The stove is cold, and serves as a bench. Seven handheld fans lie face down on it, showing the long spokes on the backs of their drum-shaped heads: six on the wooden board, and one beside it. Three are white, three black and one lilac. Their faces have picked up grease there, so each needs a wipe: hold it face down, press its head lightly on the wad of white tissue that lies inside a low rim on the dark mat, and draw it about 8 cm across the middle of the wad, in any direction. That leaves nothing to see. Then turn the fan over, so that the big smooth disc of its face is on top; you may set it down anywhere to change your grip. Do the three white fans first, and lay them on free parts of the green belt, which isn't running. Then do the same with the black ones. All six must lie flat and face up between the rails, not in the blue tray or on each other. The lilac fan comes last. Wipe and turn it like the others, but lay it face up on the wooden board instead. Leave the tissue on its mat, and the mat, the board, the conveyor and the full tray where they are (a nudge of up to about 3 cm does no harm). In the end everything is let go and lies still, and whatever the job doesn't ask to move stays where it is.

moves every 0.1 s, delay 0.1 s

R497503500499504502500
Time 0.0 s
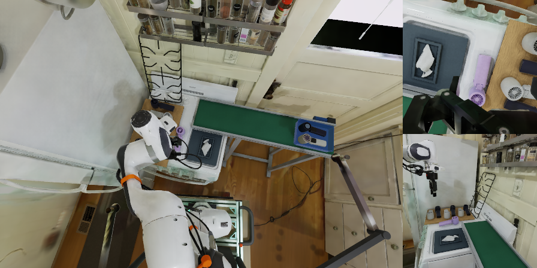C572 R456718300508600498400508501087e490624190

R493506499498508505500
R490508499498511507500
R489510500497513508500
R486513501497518507500
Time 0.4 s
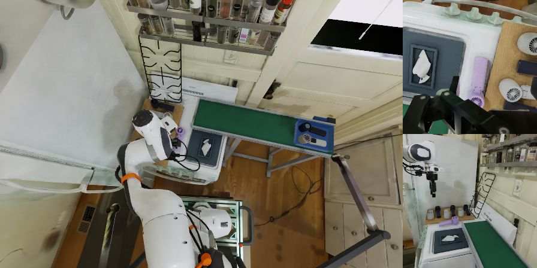C572 R454719299504600496400505508087e490624191

R484516502496522505500
R481518502495525504494
R479520502494526503494
R478520503494527503493
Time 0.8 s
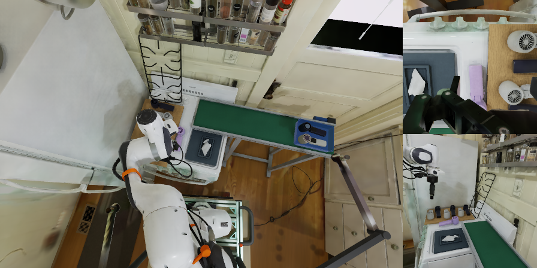C572 R450724298498600491404501528083e490623195

R478519504494527503500
R478518505494527504500
R477517506494527504500
R477517506495527504500
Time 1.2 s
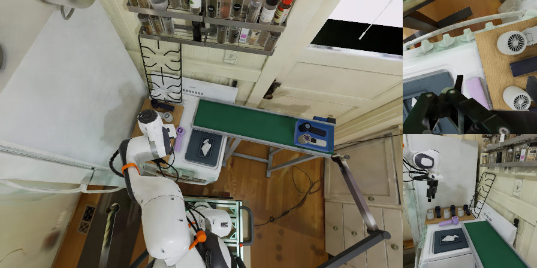C572 R443730297492599486415500552078e488622200

R477517506495527505500
R477517505495528505494
R479518504495528505494
R480519503496528505493
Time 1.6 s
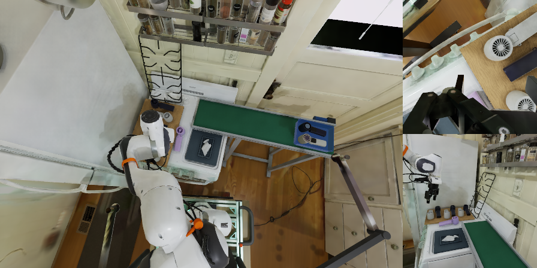C572 R435736298483597484434500575072e487622206

R480520502496527506500
R480520502497527506500
R481520501497527506500
R481520501497528506500
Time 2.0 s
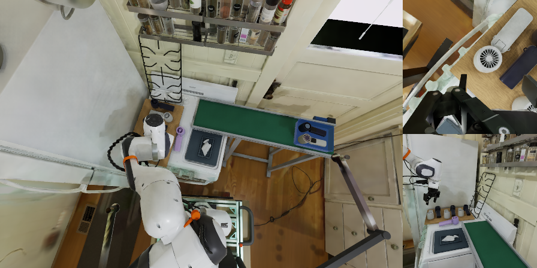C572 R429742298473595487456500590070e486622209

R481519501498528506500
R480519501498528506494
R479519500499527506494
R480518499499525506493
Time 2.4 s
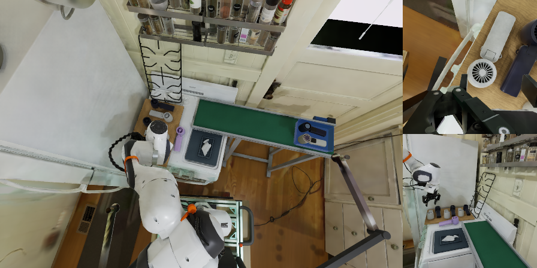C572 R424747299464593492479500598066e485622211

R483516499499522505500
R486514499499519504500
R491509500500514503500
R492507501500512502500
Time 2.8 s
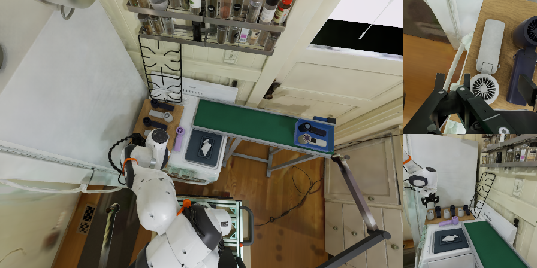C572 R419752298458591500501500600061e484622213

R492506501500511502500
R491506501500511503500
R491507500500511503500
R491507500500511503500
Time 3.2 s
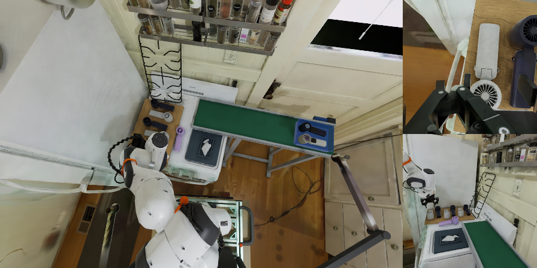C572 R417753298457590504509500600061e484622214

R493506500501509502500
R495504500500507501500
R497502500500504500500
hold
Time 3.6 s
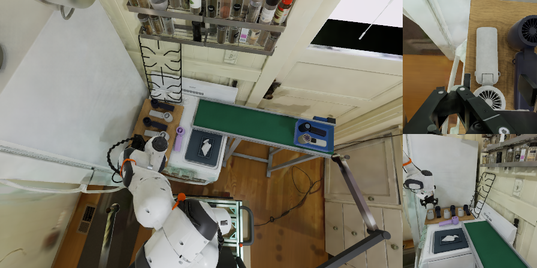C572 R415755298455589507516500599061e483622216

hold
hold
hold
hold
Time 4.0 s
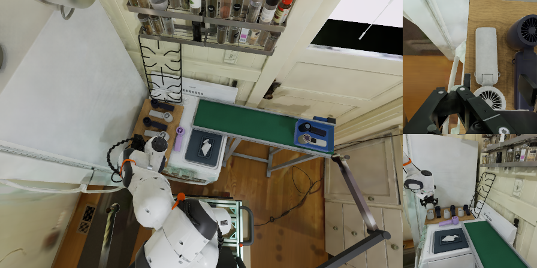C572 R415755298456589508518500598061e483622216

hold
hold
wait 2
R495513501500500500492
R490526502500500500492
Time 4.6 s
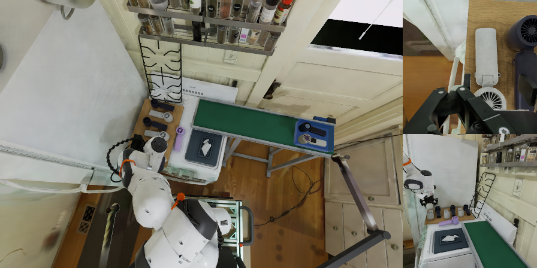C572 R415755298456589508519500598060e482623218

R483538502500499500494
R478544504
R481534506
R485521508
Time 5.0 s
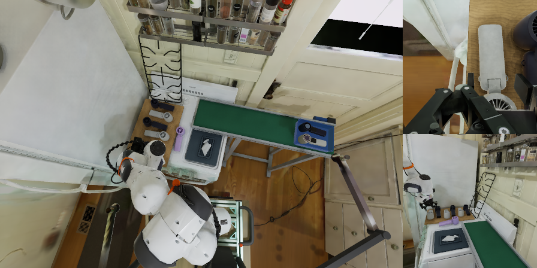C572 R411765297457590509520500598053e480624226

R490510509
R493501508
R495498507502498502500
R497497506502498502500
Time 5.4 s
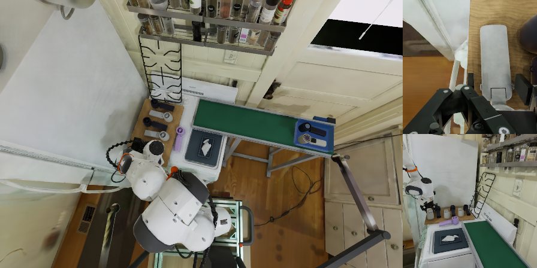C572 R409768298456590508520501598053e479626234

R492510505
R488523505
R488525503
R490523501
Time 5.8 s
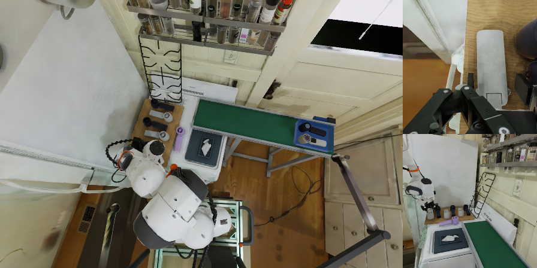C572 R408770300455589509519499598053e478627236

R493515501499500500460
R495507501499500500460
R496502501500500500460
R497500500500500500460
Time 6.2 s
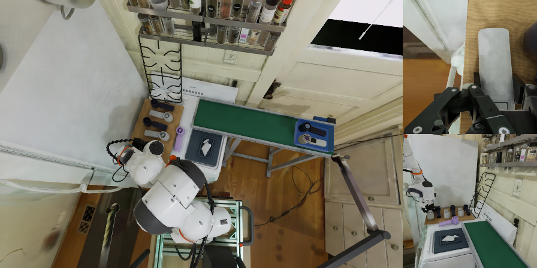C572 R406775300455589508519501598040e477630242

R498499500500499500461
R498499500500500500461
hold
hold
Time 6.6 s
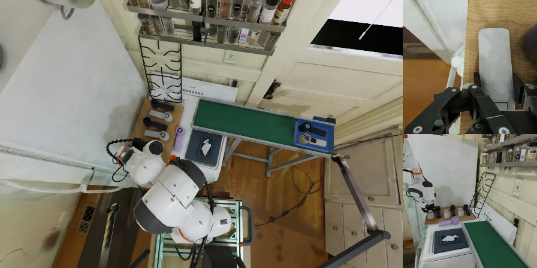C572 R406775300455589508519501598039e476630243

hold
hold
R501477500
R501453500
R508433499500499500490
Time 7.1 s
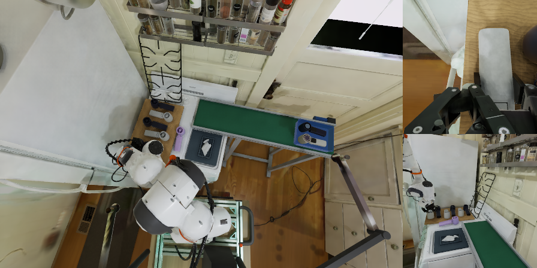C572 R405773301455589508518500598039e477629241

R518420495
R537435491501498501490
R553455488500497502490
R559476488500496502490
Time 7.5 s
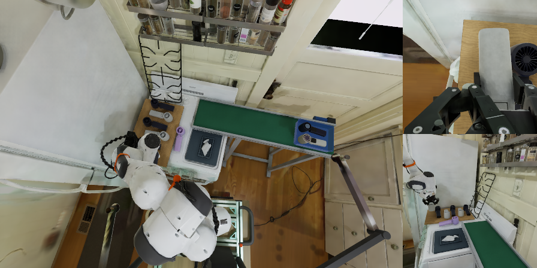C572 R406755303453588508516499599039e481624225

R562490489499495503490
R559496492499495504490
R554497493499495505490
R552496494500494506490
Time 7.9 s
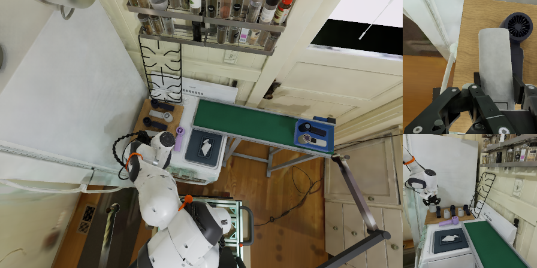C572 R422752303452587506512500599039e485622215

R551494493500494507490
R548494493500494507490
R549493493500494507490
R549493493500494507490
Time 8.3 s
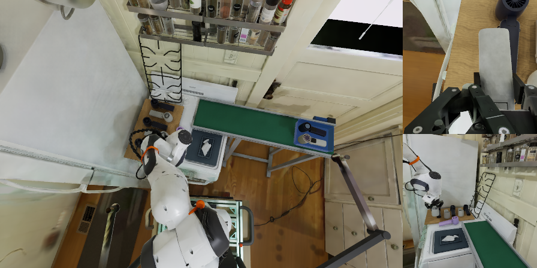C572 R437753303448585504508500600039e488621213

R548494492500494506490
R550495492500494506490
R550495492500493506490
R548495491500493506490
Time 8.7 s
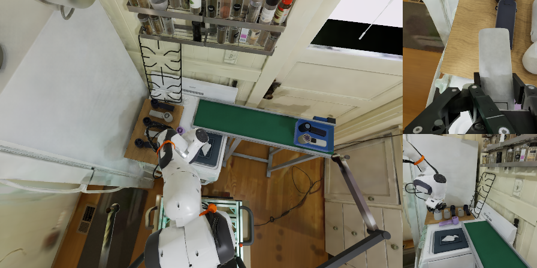C572 R451753304444583502503500600039e491621213

R548495492500493506490
R547496493500493506490
R545496494499493507490
R544503496499493507490
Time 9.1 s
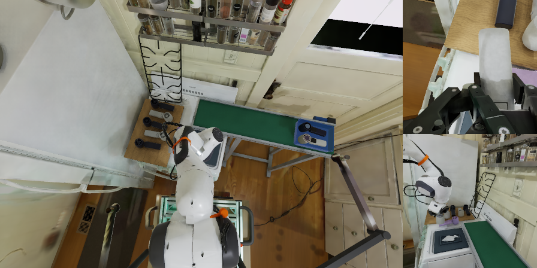C572 R465753303441581499498499600039e494621214

R544510498498493507490
R540514499498494507490
R530525499498495506490
R520531498498496505490
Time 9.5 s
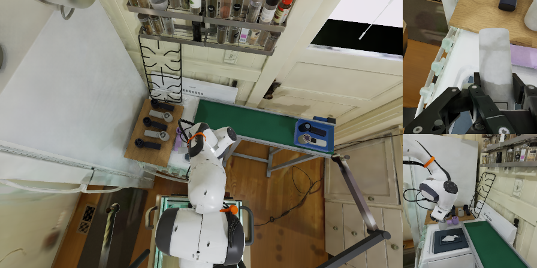C572 R478756303438578497494499600039e497622220

R511533497498496504490
R507530498498497504490
R504519501500498503490
R503509503501500503490
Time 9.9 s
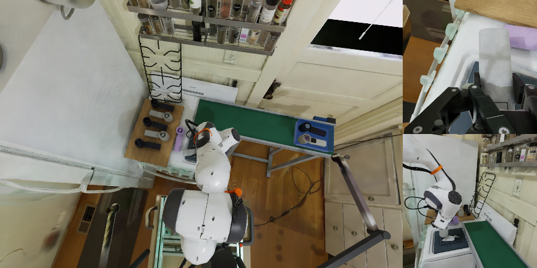C572 R482765301437577493490501599039e500624231

R502501503501500503490
R501496503501501503490
R501495502501501503490
R501495501501501503490
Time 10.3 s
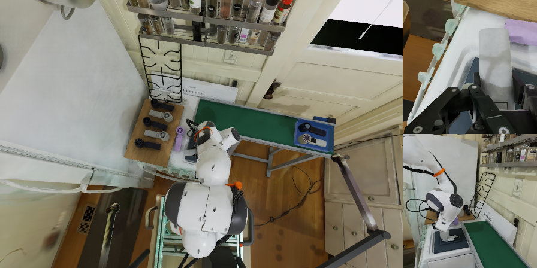C572 R483767302437577492489502599039e500625234

R500502499501501503490
R499507498
R498511497
R498513497
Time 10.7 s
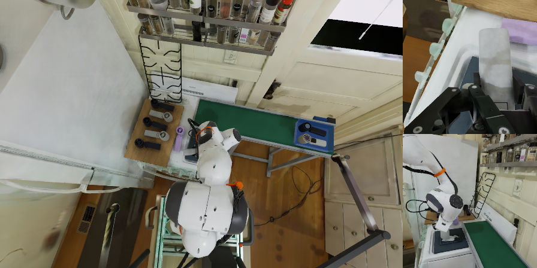C572 R483768303435576494490500600039e501625235

R499514498
R500514500
R500513501
R500513501
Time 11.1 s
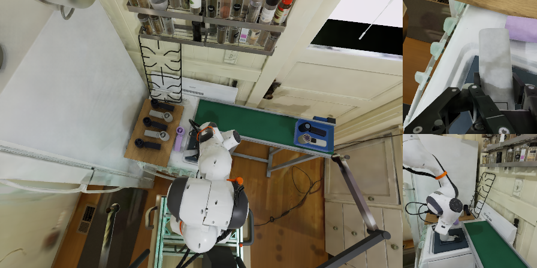C572 R483771302434575493490500599039e501626238

R500510501
R500508501
R501507501
R501507501
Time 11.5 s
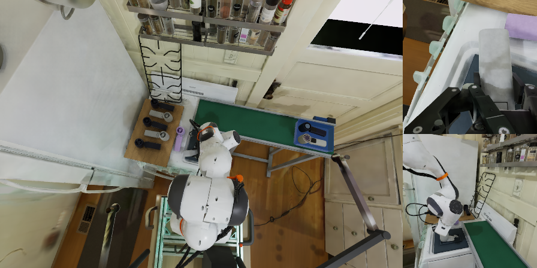C572 R482772302434575493490500600039e502626240

R501507501
R501507501
R501507501
R501506501
R502505501
R502503501
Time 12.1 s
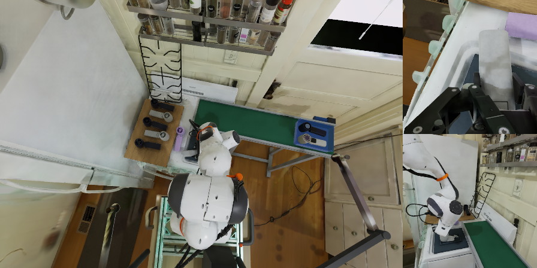C572 R482773302434575493490500600039e502627240

R503502501
R503501501
R503500501
R502499500
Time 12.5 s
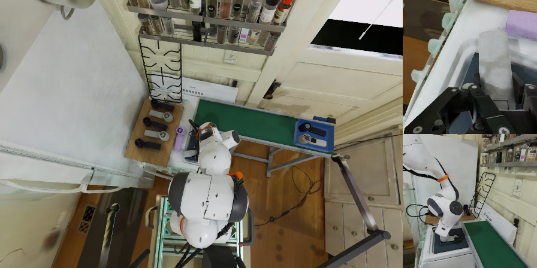C572 R482774302435575493490500599039e502627242

R502499500
R506499506500500504490
R509500512499500509490
R510500519499500509490
R509500524499500507490
R508501528499500504490
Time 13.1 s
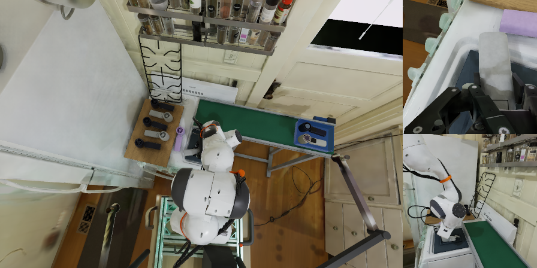C572 R484774305431572493490500599039e504628244

R506501531
R508502537
R508504540
R508505540499499500490
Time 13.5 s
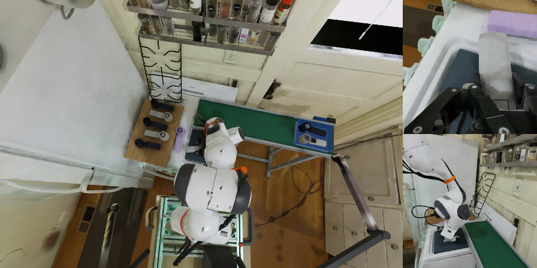C572 R485773310429570494491499600039e505630247

R508507538498499501490
R505507528496499503490
R504508522496499503490
R504509517496498502490
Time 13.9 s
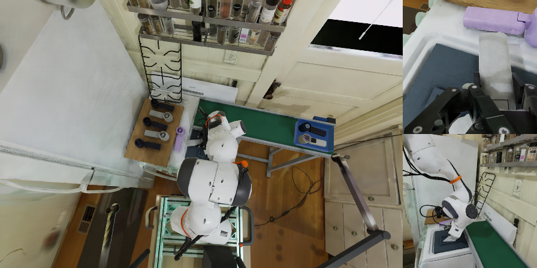C572 R487772320428569496491497600039e507633252

R503510514497498501490
R502498506498498496490
R500485498499498492490
R500465496499498484490
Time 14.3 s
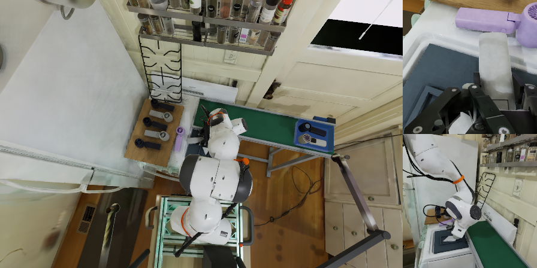C572 R489771323427568495492498600039e507633253

R498444493499498477490
R498430494500500473490
R499423493501502472490
R509436496502504473490
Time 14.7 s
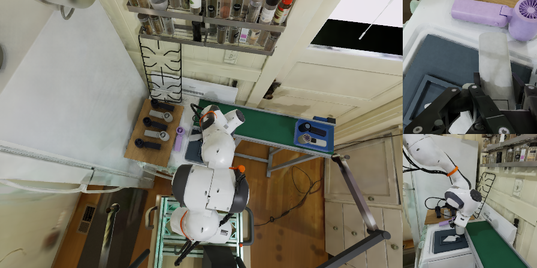C572 R492762326443582494489499599039e503629245

R519453499501505474490
R529473503500507476490
R534487508499507478490
R531494509498507481490
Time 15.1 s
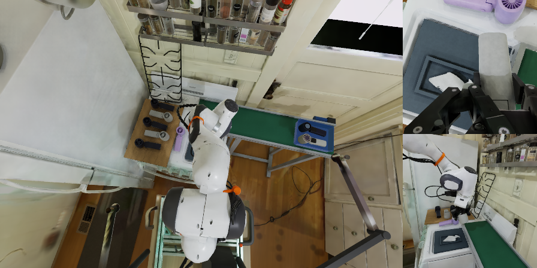C572 R501749331469595500494498600039e499624232

R531494514498507481490
R533494518498507481490
R532494520498507482490
R534495522498507482490
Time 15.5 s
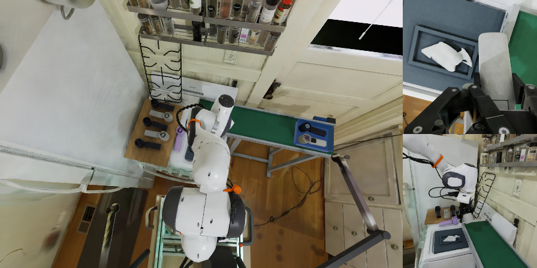C572 R512748336488599501499499600039e499624233

R537495523498507481490
R536495522498507482490
R538494523497507482490
R539494524497508481490
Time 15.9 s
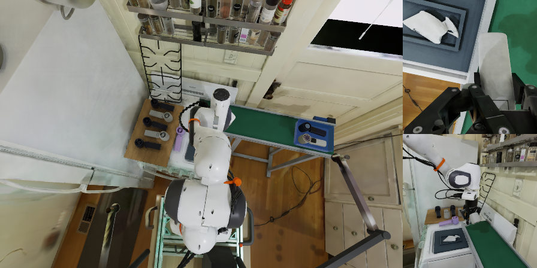C572 R521748342503600501503499600039e500626238

R537494522497507481490
R537493522497508481490
R538492522496508480490
R535491521496508481490
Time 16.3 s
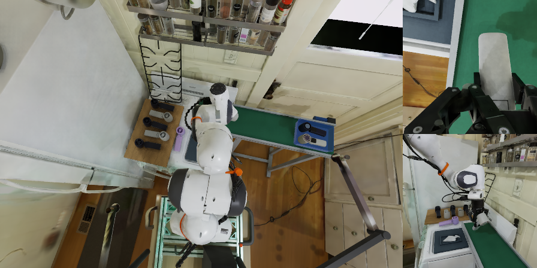C572 R533749350520598500508498600039e501629245

R537490523495508480490
R538490524495508479490
R537489523495508479490
R538489524495508478490
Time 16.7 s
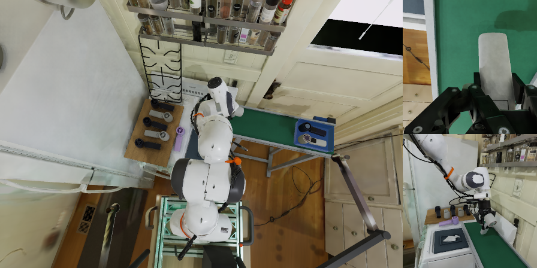C572 R544749356536593496513500599039e502633254

R539489525495508478490
R535488523496508479490
R529495520496507479490
R523499516496506479490
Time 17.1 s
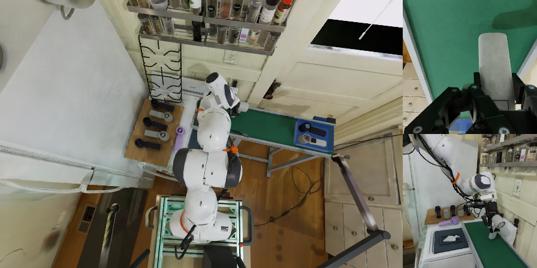C572 R555749362551585490519501598039e502640263

R517501512496505479490
R512498509497504482490
R507492506499503487490
R504486504500503491490
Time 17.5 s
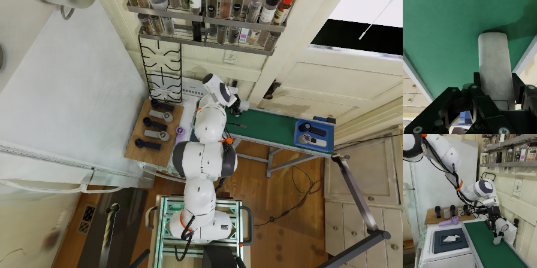C572 R560754365562577485521502598039e500647271

R505486504501502493490
R505486503501502494490
R504486502501502494490
R503486501501501494490
